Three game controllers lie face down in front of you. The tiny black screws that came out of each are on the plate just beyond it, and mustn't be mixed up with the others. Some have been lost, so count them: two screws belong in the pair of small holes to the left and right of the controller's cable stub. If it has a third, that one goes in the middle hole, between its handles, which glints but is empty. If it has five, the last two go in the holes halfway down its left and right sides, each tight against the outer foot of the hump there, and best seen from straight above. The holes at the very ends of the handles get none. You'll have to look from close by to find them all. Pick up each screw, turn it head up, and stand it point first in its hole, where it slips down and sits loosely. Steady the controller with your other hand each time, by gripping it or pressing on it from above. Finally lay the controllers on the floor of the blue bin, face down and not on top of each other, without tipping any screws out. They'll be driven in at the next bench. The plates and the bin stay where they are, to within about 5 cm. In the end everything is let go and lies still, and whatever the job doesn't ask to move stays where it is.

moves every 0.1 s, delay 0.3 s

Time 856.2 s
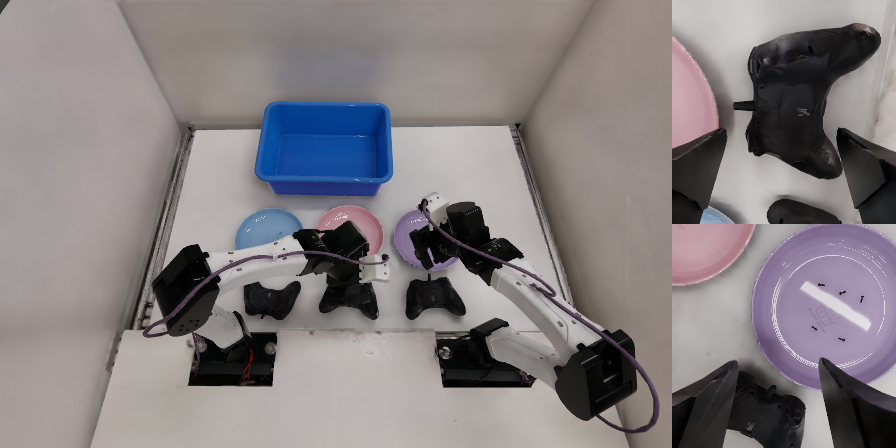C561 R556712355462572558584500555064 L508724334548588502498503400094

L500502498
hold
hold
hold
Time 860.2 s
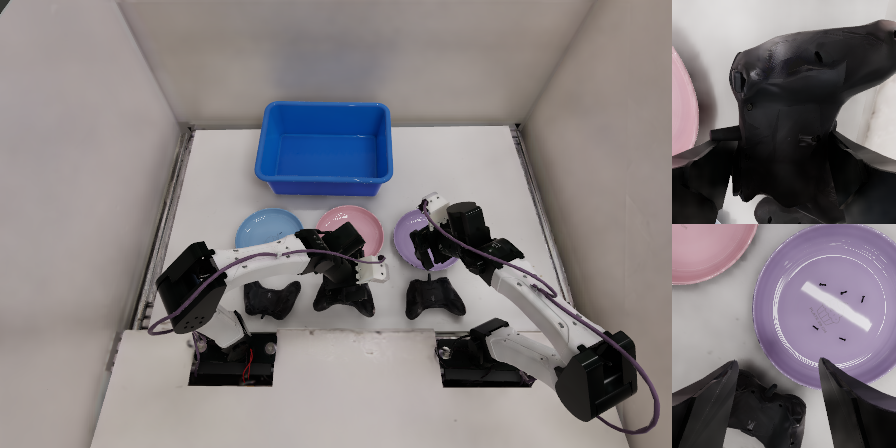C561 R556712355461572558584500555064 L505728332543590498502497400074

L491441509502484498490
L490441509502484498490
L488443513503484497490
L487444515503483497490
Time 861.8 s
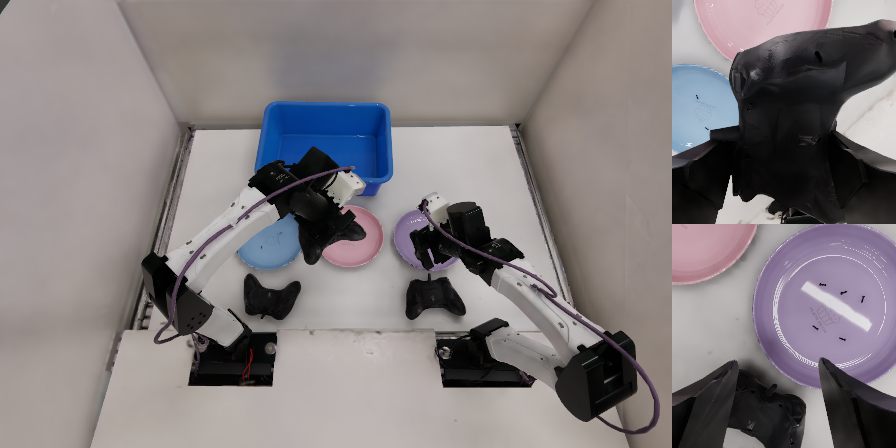C561 R556712355461572558584500555064 L491688355535590527562499421074

L487477534504486498490
L486478536504485498490
L486479537504485498490
L485480538504484498490
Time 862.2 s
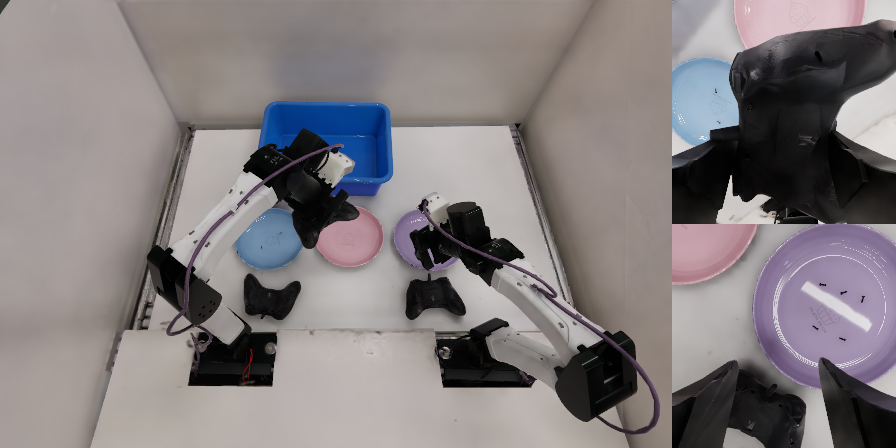C561 R556712355461572558584500555064 L487686365531590532573500431074

L485480539504484498490
L484481539504484499490
L485482538504484499490
L485483536504484499490
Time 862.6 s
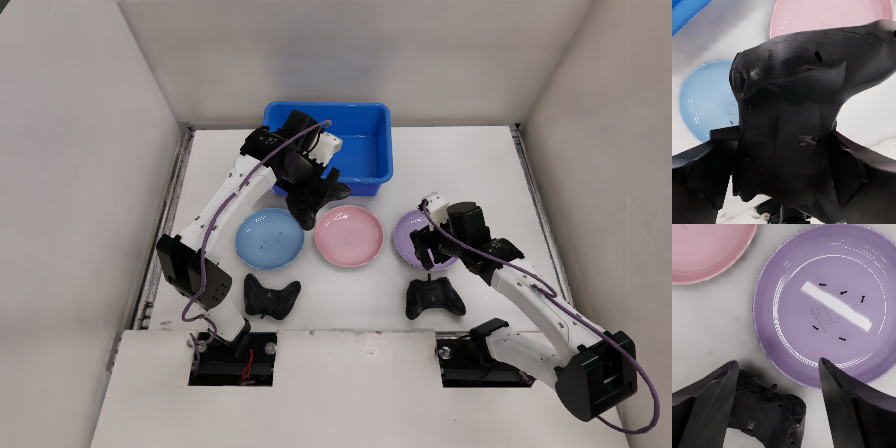C561 R556712355461572558584500555064 L483684376525590536583499444074

L485485534504484499490
L486485533504485499490
L486486532504485499490
L487486531504485500490
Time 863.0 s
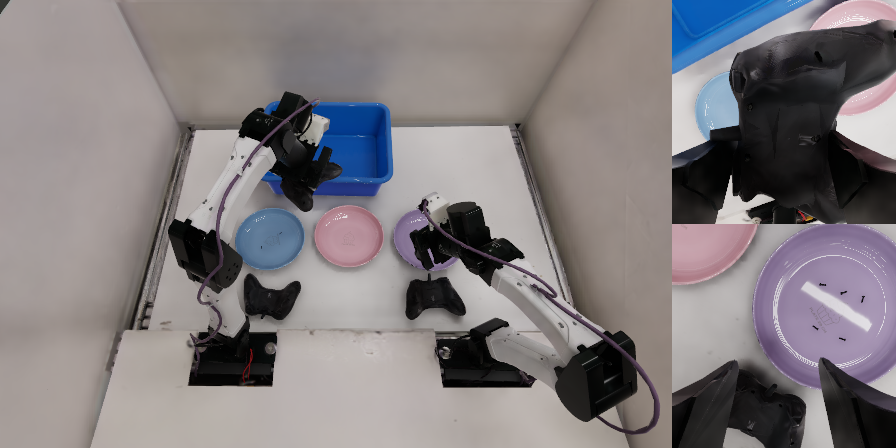C561 R556712355461572558584500555064 L478684387519590540591500458074

L487488529504485500490
L487489527504486500490
L487491526504485500490
L486492526504484500490
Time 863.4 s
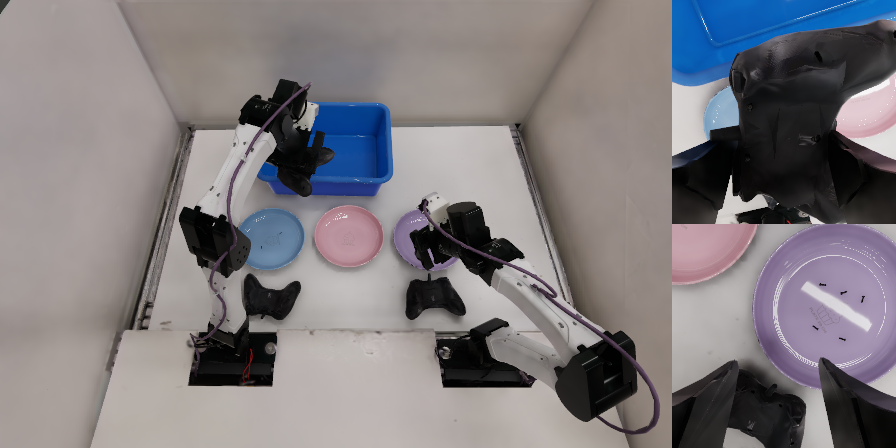C561 R556712355461572558584500555064 L475685397513590542596500471074

L486496530505482500490
L485500534505480500490
L486504537506479500490
L488506539507478500490
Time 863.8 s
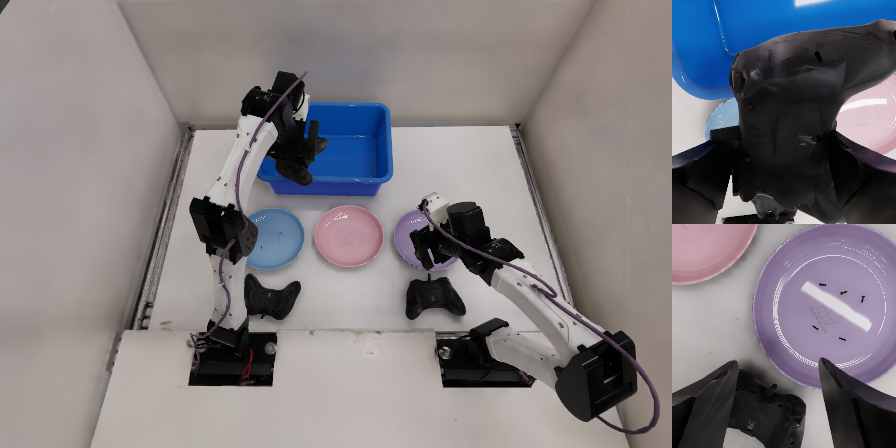C561 R556712355461572558584500555064 L472687406507590543599500485074

L491509536508479500490
L493509534510480499490
L495512529509482499490
L496514530510482499490
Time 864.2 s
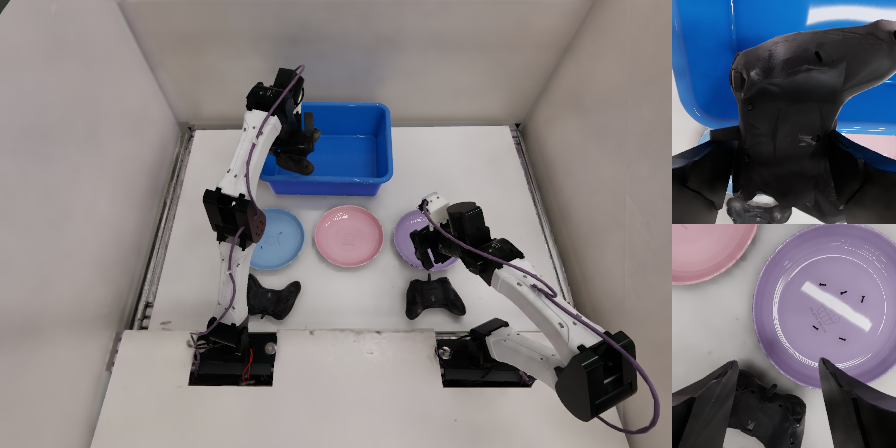C561 R556712355461572558584500555064 L469694417498589545600500504074

L496521528508482500490
L495529525506482501490
L496520519505487501490
L496506514506491501490
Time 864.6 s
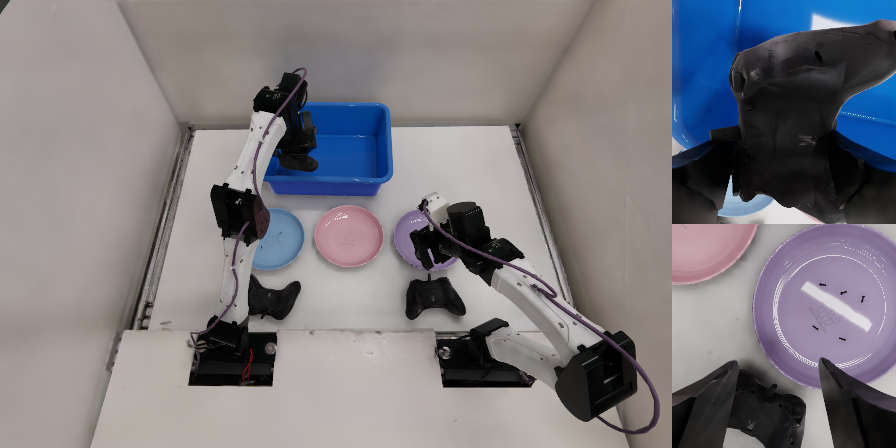C561 R556712355461572558584500555064 L468701423491588546598499520074

L497491512507495501490
L497484511508497501490
L497483509507498501490
L497484508506498501490
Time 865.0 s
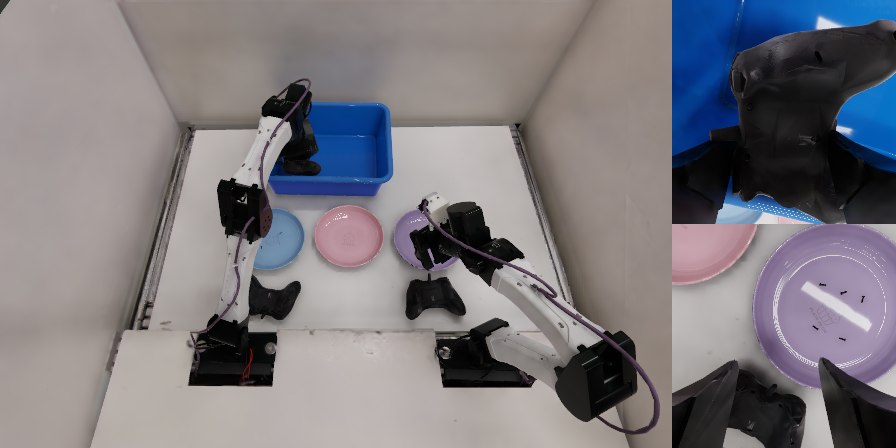C561 R556712355461572558584500555064 L468712426486589543595500530074

L497484507506498501490
L498485506505499501490
L499488505504499500490
L500491503
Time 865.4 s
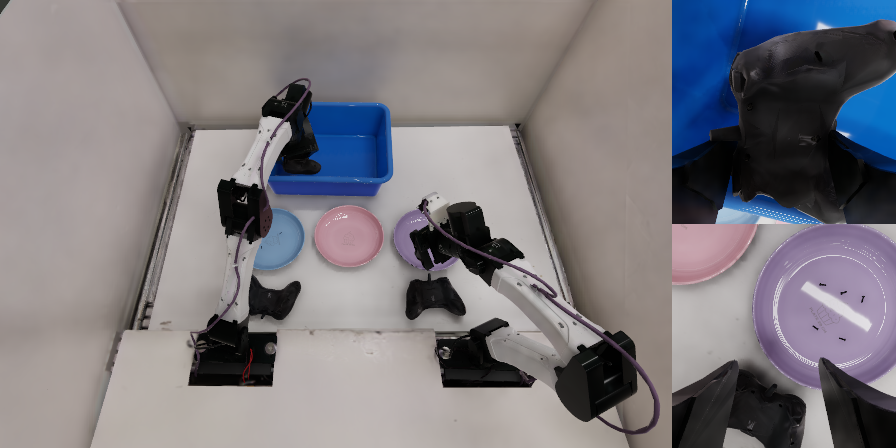C561 R556712355461572558584500555064 L467711427485588545595500532074

L500495500
L500500499
L500501498
L500501498
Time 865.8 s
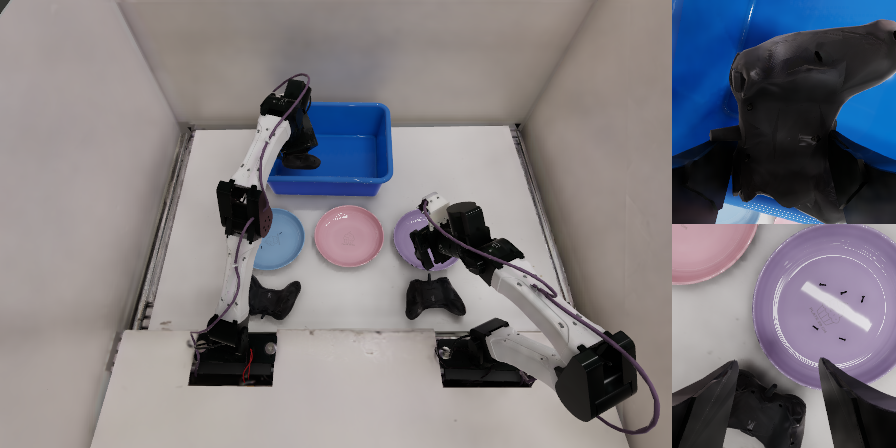C561 R556712355461572558584500555064 L467708429484586548594499533074

L500501498
L500501498
hold
L500501498
L500501498
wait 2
L500514502498497500490
L500526506498493501490
L500533507497493501490
L500539509496494502490
L501531508497496502490
